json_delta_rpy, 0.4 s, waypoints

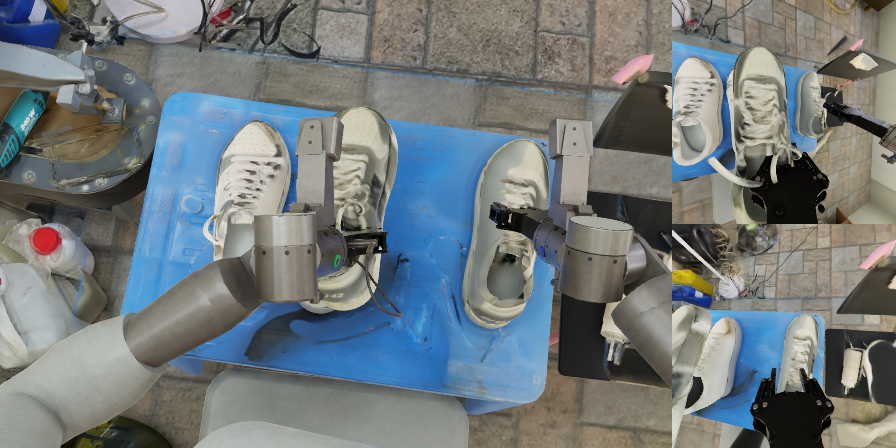R 440 -213 168, 42 19 -88, 7 -98 -18, 41. L 360 -17 240, 33 -34 -88, 4 -93 38, 19. Camera 109 -7 1269, 25 3 -97, 12 -99 0

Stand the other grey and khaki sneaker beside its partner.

{"right": {"position": {"x": 7.1, "y": -39.4, "z": -1.6}, "rotation": {"roll": 0.0, "pitch": -0.5, "yaw": -0.6}, "grip": 0.62}, "left": {"position": {"x": 9.7, "y": -77.1, "z": -59.2}, "rotation": {"roll": 7.6, "pitch": -3.8, "yaw": -0.3}, "grip": 0.00}}
